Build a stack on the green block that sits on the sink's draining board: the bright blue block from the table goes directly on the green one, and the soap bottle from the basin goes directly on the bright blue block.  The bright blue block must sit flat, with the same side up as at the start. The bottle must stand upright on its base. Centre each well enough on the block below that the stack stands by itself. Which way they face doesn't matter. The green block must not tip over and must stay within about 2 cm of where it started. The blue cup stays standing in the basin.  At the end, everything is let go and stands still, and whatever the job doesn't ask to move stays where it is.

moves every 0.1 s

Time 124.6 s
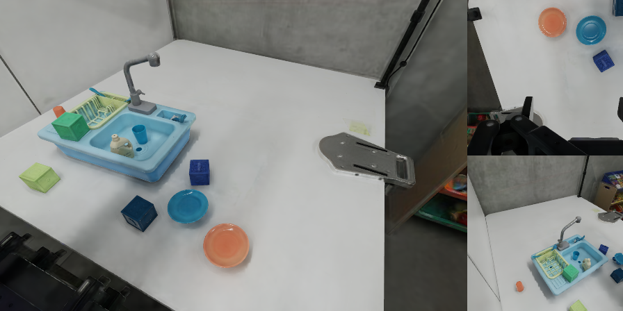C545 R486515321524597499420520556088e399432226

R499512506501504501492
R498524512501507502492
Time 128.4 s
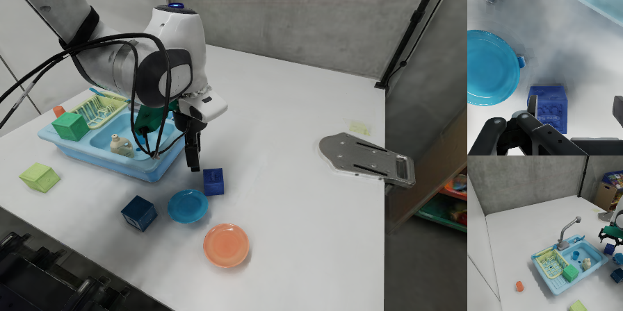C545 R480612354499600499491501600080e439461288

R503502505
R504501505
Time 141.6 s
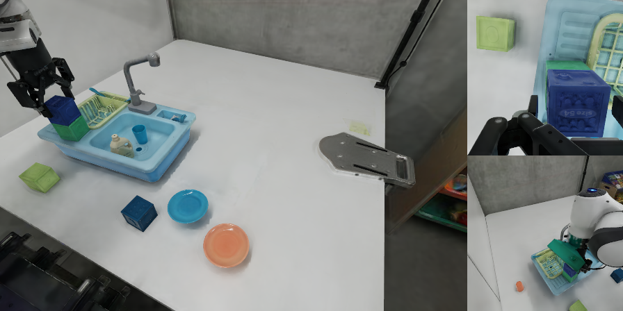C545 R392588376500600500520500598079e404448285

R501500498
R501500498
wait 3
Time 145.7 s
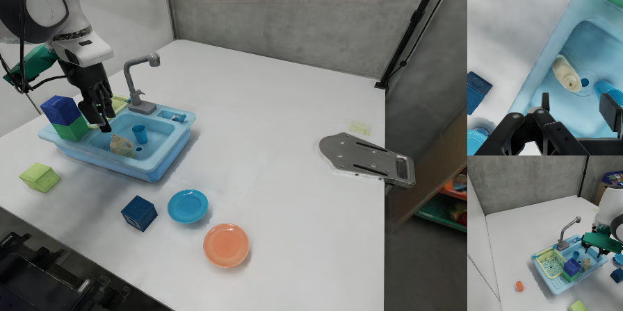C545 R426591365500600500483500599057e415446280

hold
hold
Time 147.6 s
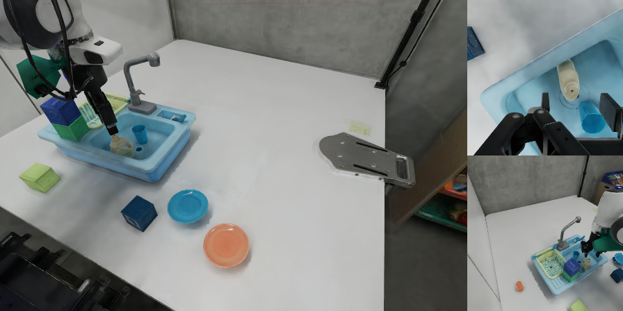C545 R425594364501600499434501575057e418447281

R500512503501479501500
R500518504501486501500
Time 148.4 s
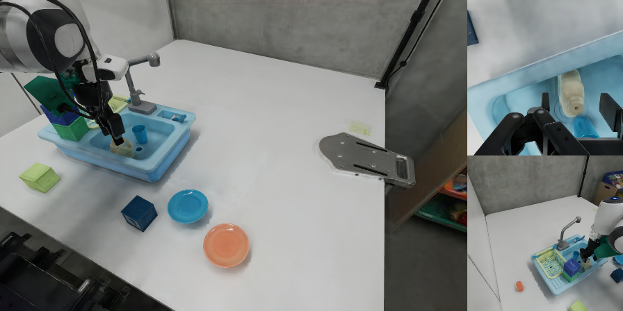C545 R425603364499600499424500564057e421452287

R503511505
R503511504
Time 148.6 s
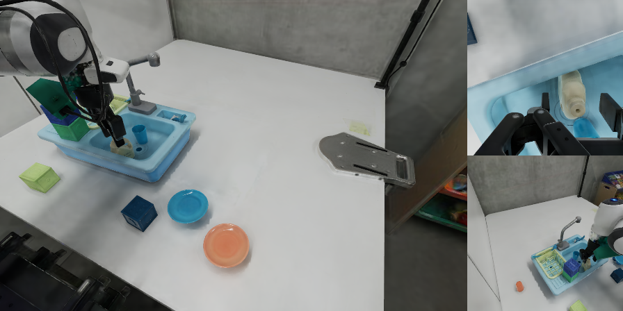C545 R425604364499600499423500564057e422453287

R502510504
R502507504
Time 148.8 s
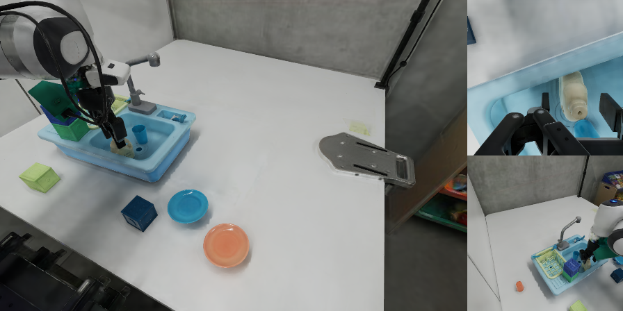C545 R425606364499600499423500564057e422454288

R502504504
R502502504
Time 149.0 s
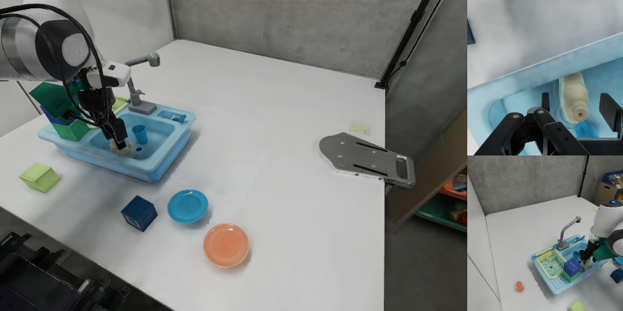C545 R425606364499600499423500564057e422454289

R502501504
R501501503501499499460
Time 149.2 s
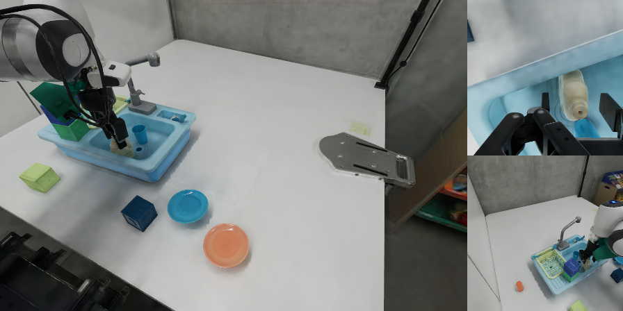C545 R425606365499600500423500564055e422454289

R500501502500499499460
R500501501500500500460
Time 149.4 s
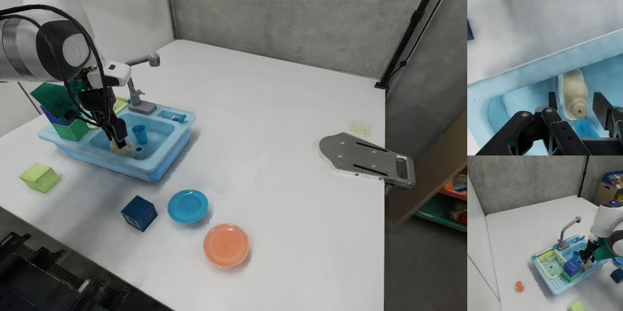C545 R425606365500600500423500564044e422454289

R500501501500500500460
R500500500500500500466
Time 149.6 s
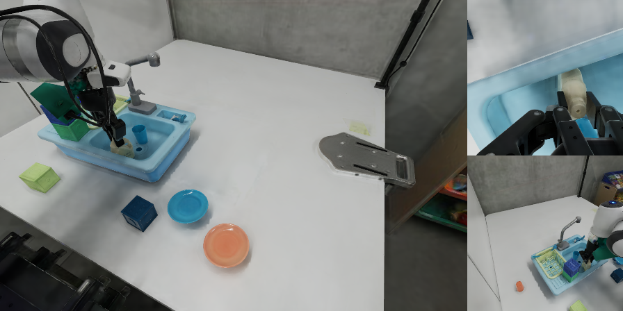C545 R425606365500600500423500564024e422454289

R500500500500500500474
R500500499500500500478
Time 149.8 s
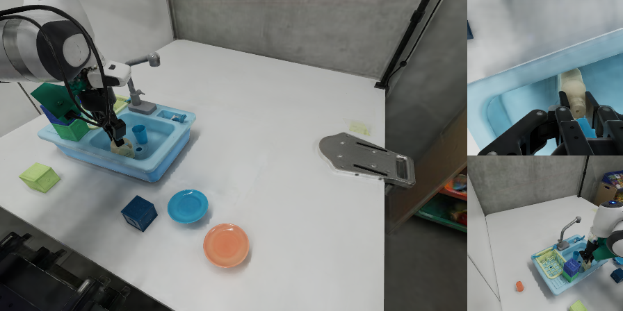C545 R425606365500600500423500564022e422454289

R500500500500500500478
R500500499500500500478
hold
R500487500
R500474500
R500453499
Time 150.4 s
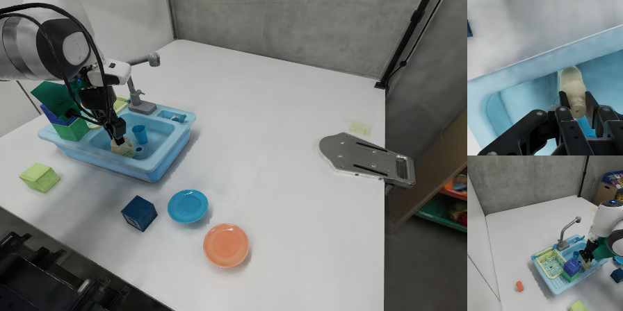C545 R426605367500600501423500564022e421453288

R499434497
R498421493
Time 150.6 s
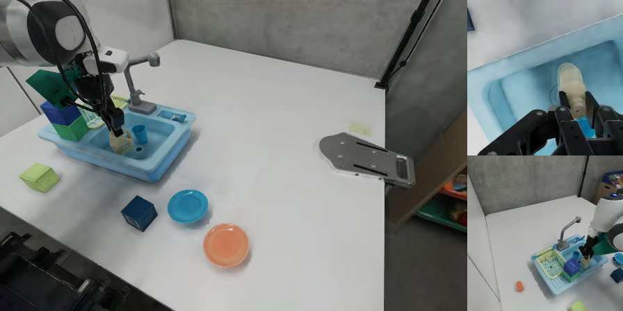C545 R426597368501600502423499564022e420450284

R498415489
R497414486
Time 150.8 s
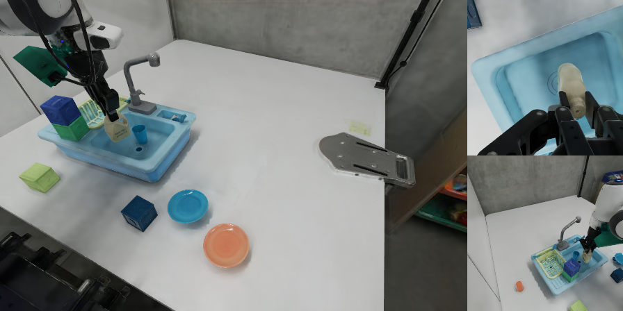C545 R426585370501600502423500564022e418445278

R496417484
R486422486
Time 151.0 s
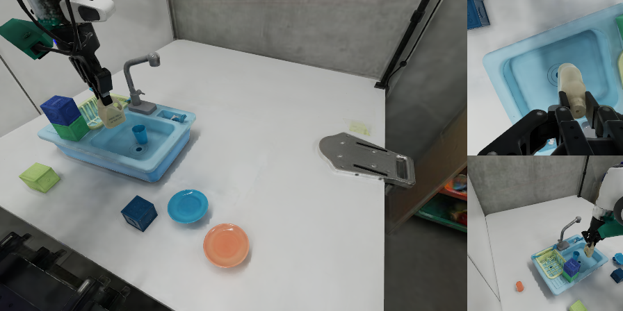C545 R426574369501600502423500564022e415441271

R476427490498499502490
R463446496498499502490
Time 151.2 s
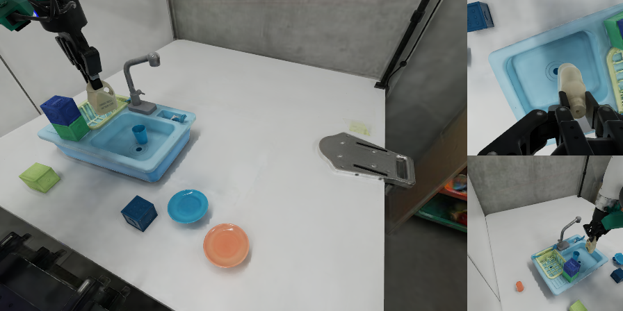C545 R424564369502600502423500564022e412438266

R455463500498499502490
R452478502497500502490
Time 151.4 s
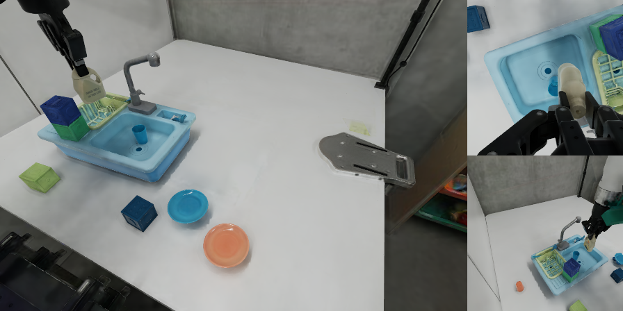C545 R418558371502600503422499563022e410437263

R450490504497501502490
R452495505497502502490
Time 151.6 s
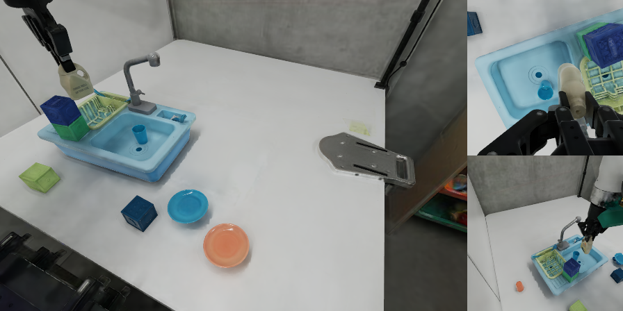C545 R412557371502600503422499562022e408437263

R456499505497502502490
R465500504496503502490
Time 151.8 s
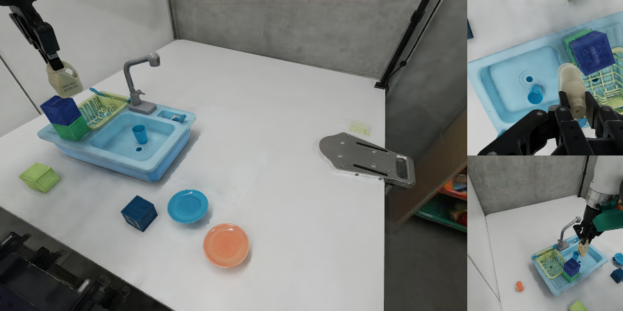C545 R404557373501600503422499562022e407437264

R472501504496503502490
R478501503496502501490
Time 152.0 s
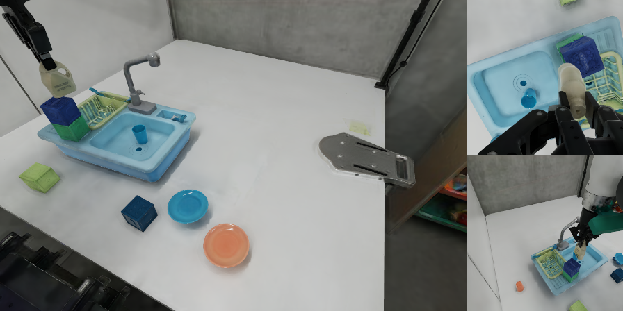C545 R400557374500600503422498563022e407437265

R481500503497502501490
R483500501497502500490
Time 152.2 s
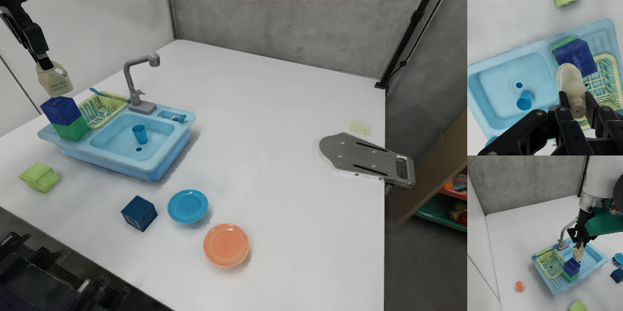C545 R398558375500600503422498563022e407438266

R485499500497502500490
R487498500497501500490
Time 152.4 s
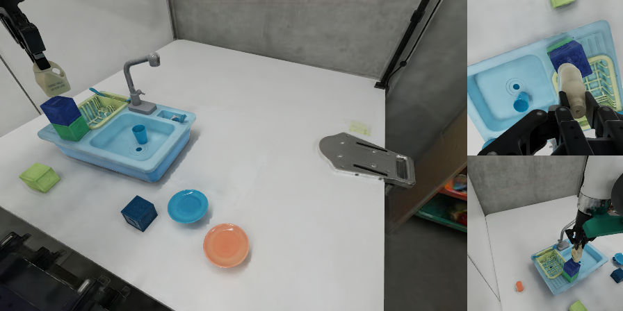C545 R396558375499600503422498563022e407438267

R488498500497501500490
R489498499497501499490
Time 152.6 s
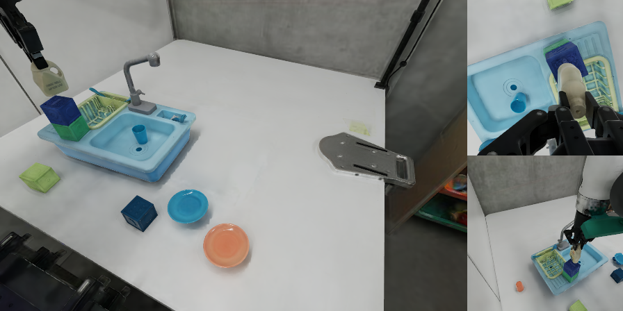C545 R394558376499600503422498563022e406438268

R489499498497502499490
R491499497496502499490
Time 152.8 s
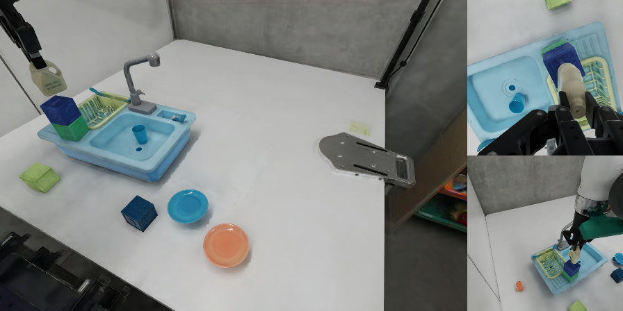C545 R393558376500600503422498563022e406439268

R494498497496501500490
R497498496497501500490
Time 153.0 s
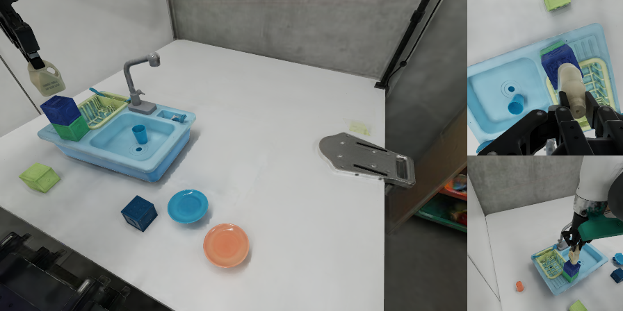C545 R392558376500600502422498563022e406439268

R498498496497501500490
R498498496497501500490
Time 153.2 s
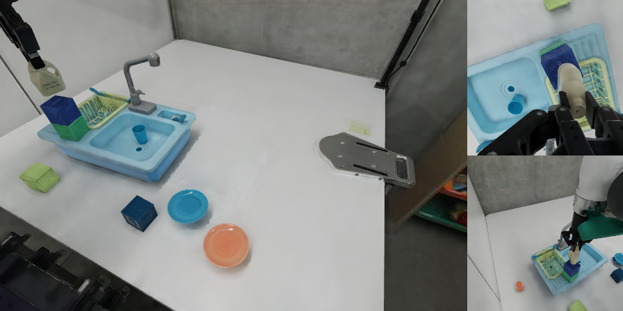C545 R392558376500600502422498563022e406439269

R498498496497501500490
R498498497
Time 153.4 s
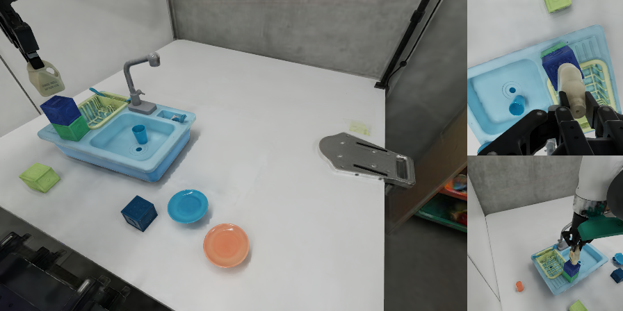C545 R392558376500600501422499563022e406439269

R499498498
hold
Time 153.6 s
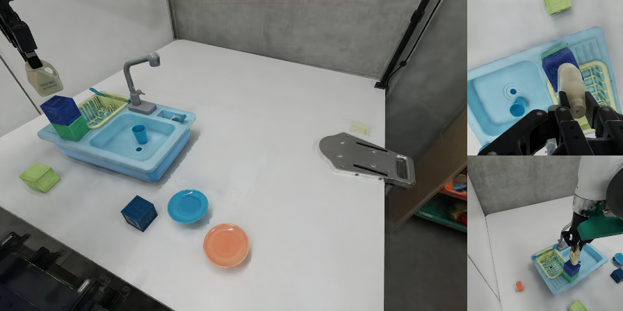C545 R392557376500600500423500563022e406439269

hold
hold
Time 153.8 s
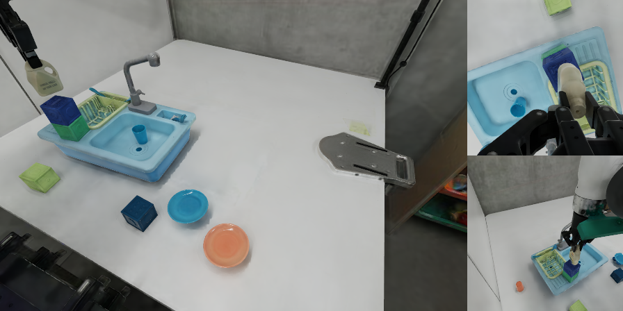C545 R392557375500600500423500564022e406439269

hold
hold
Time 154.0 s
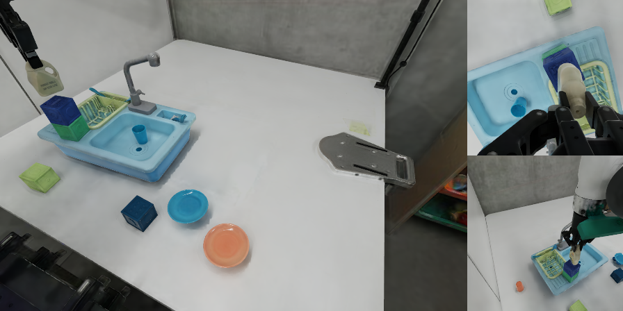C545 R392557375500600500423500564022e406439269

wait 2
R499505499
R500509499
R500512499
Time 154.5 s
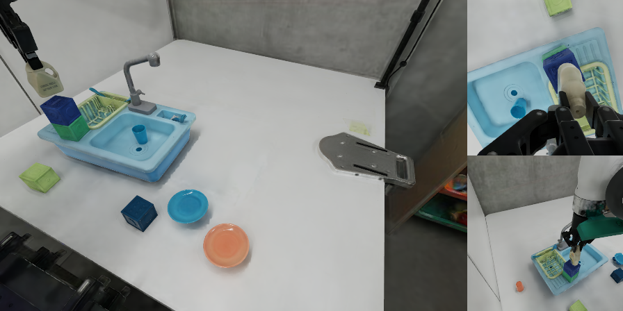C545 R392558375499600499423500564022e407439269

R500513499
R501513500
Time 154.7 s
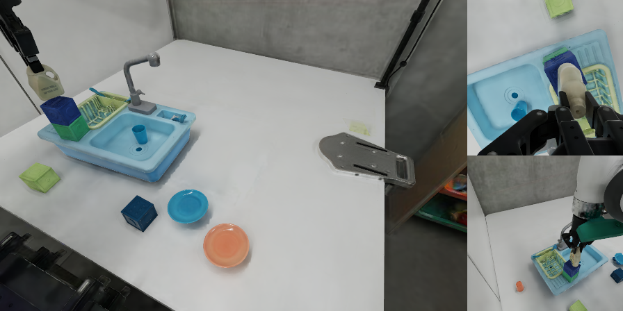C545 R392560375499600498423501564022e407440270

R501510501
R501510502
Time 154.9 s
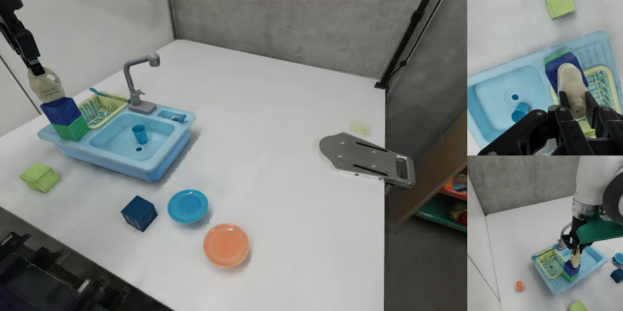C545 R392561374499600497423501564022e407440271

R501510503503500499490
R501509503503500499490
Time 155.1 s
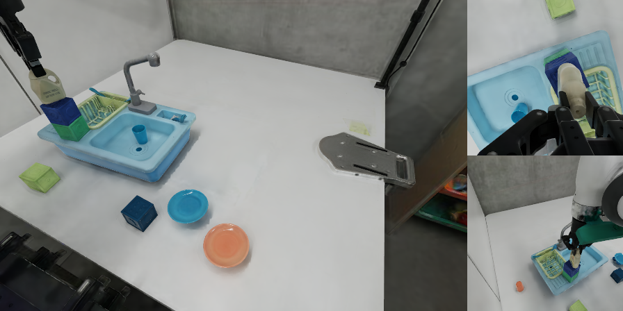C545 R392562374499600497423501564022e407440271

R501507502503500499490
R500505502503500500490
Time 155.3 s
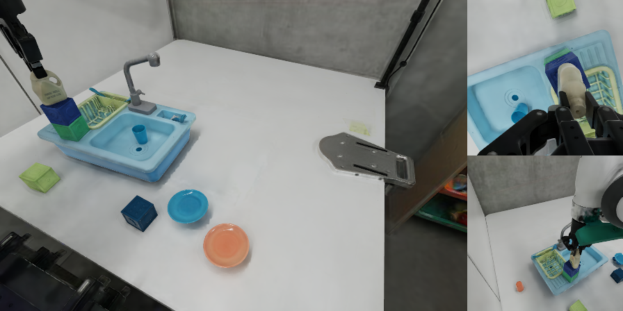C545 R392563375500600497423502564022e407440272

R500503502503500500490
R500503502503500500490
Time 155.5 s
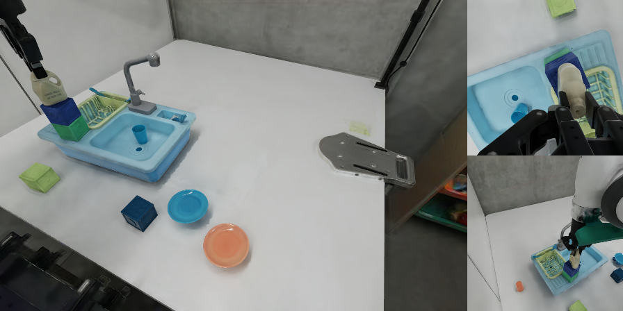C545 R392563375500600497423501564022e407440272

R500502502503500500490
R500503500
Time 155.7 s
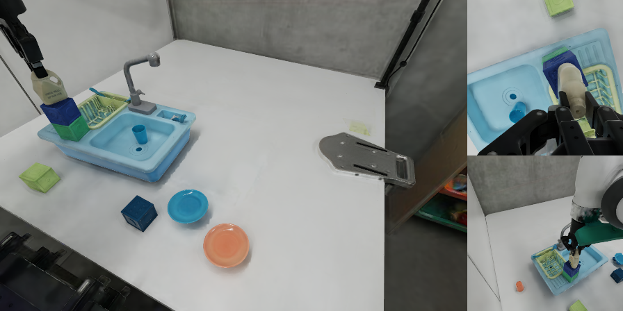C545 R392563375499600498423500564022e407440272

R501502499
R501501498
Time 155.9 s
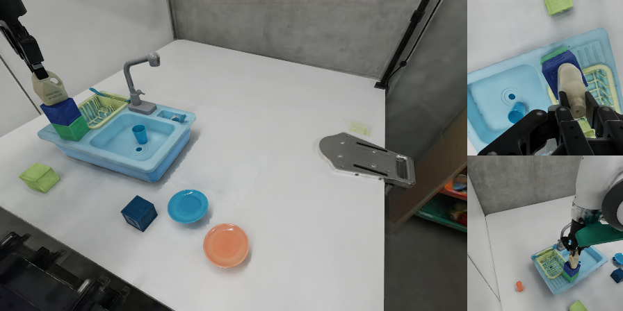C545 R392564375499600499423500564022e408440272

R502500498
R501499498
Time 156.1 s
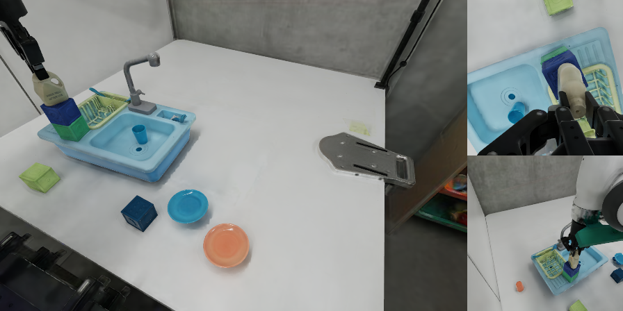C545 R392564375499600500423499564022e408440272

R501498498
R500498499
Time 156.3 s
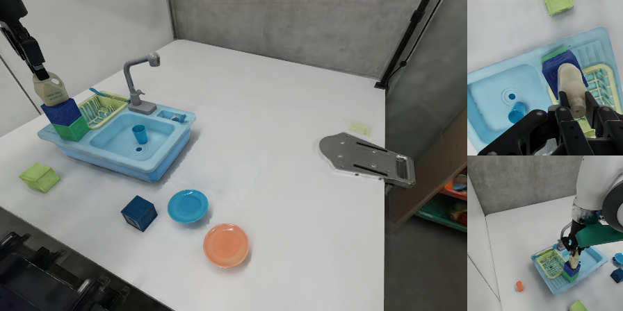C545 R392564375499600500423500564022e407440272

R500497499
R500498499500500499540
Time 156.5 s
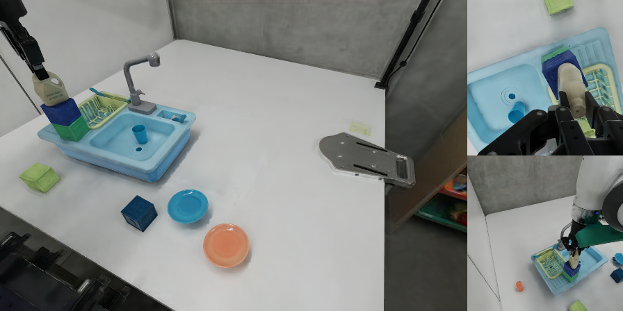C545 R392564375499600500423500564022e407440272

R501498499500500499540
R501498499500500499539
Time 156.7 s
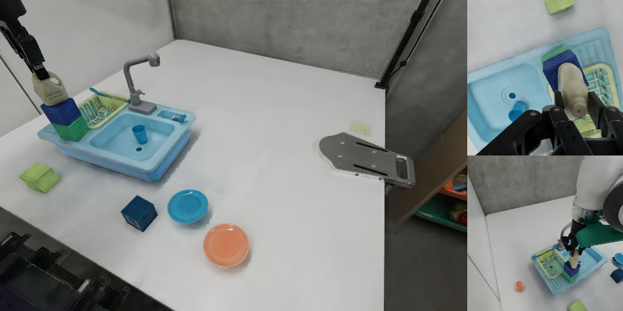C545 R392564375500600500423500564036e407440272

R500499499500500500530
R500491499500500500522
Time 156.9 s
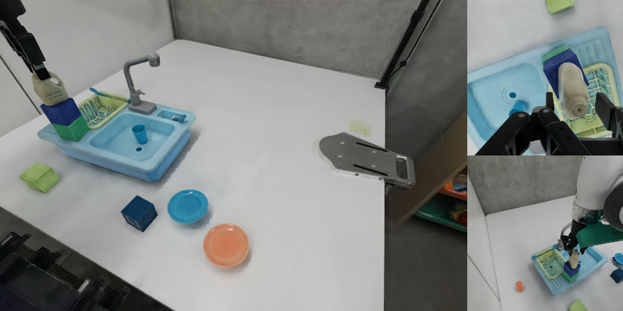C545 R392563375500600500423500564053e407440271

R500483499500500500513
R500468499499500500505
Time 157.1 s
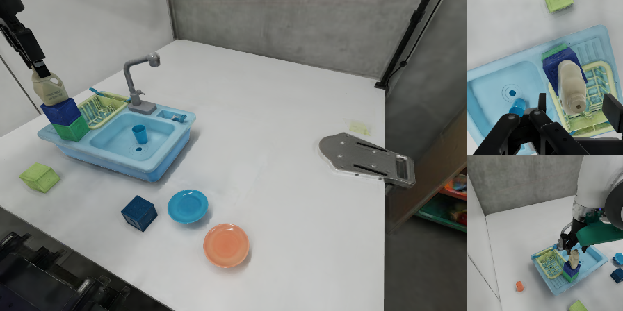C545 R392561376501600501423500564062e407439270

R499455498
R498450498
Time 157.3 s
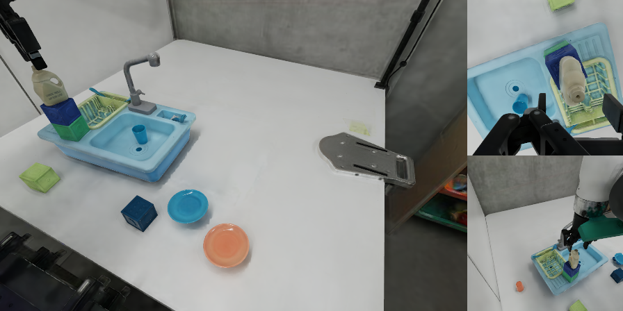C545 R393556375502600502423501564063e406438267

R496449499
R494464499498499503500
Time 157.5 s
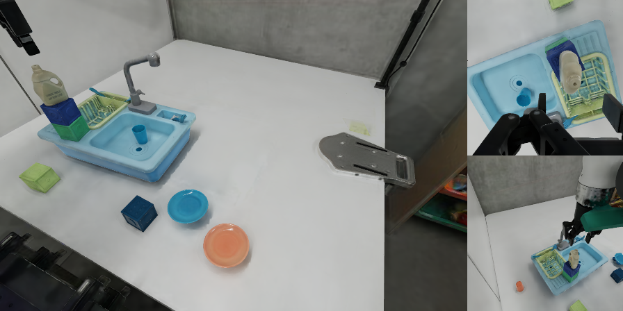C545 R394550375503600502424501565063e405437264

R493480499498499503500
R493493499497498504500
